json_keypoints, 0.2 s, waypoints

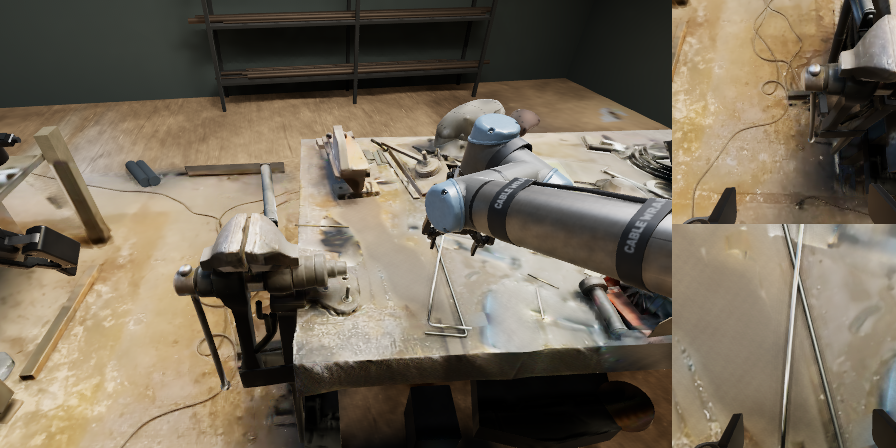R 576 -305 142, 11 0 -99, -37 -93 -4, 87. L 378 368 387, 49 1 -87, -3 -100 -2, 88. Camera 5 60 712, 77 -13 -62, -17 -99 0
{"right": {"points": [562.0, -304.9, 261.2, 595.4, -255.2, 144.2, 555.7, -354.6, 139.7]}, "left": {"points": [319.1, 367.1, 491.5, 376.5, 314.0, 385.7, 379.7, 421.6, 388.3]}}

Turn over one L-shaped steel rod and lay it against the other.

{"right": {"points": [601.0, -297.8, 164.7, 627.3, -250.9, 44.8, 576.5, -345.2, 44.6]}}
